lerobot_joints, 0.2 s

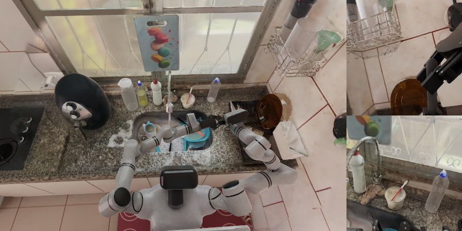R joints 27 59 -58 -127 -105 -95 205, 412 -275 287, 80 17 -58, 29 -95 13, 31. L joints -77 -112 133 48 -11 23 -43, 422 -283 228, 25 -97 2, -94 -25 -22, 12. Camera -108 20 1150, 53 -3 -85, -5 -100 0
{"right_j1.pos": 26.6, "right_j2.pos": 58.9, "right_j3.pos": -58.1, "right_j4.pos": -126.7, "right_j5.pos": -104.8, "right_j6.pos": -94.8, "right_j7.pos": 204.7, "right_grip.pos": 49, "left_j1.pos": -77.2, "left_j2.pos": -111.8, "left_j3.pos": 133.2, "left_j4.pos": 48.3, "left_j5.pos": -11.3, "left_j6.pos": 22.7, "left_j7.pos": -43.3, "left_grip.pos": 19}

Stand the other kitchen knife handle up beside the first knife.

{"right_j1.pos": 26.7, "right_j2.pos": 59.3, "right_j3.pos": -57.9, "right_j4.pos": -126.7, "right_j5.pos": -104.6, "right_j6.pos": -94.7, "right_j7.pos": 204.5, "right_grip.pos": 0, "left_j1.pos": -77.2, "left_j2.pos": -111.8, "left_j3.pos": 133.2, "left_j4.pos": 48.3, "left_j5.pos": -11.3, "left_j6.pos": 22.8, "left_j7.pos": -43.2, "left_grip.pos": 0}
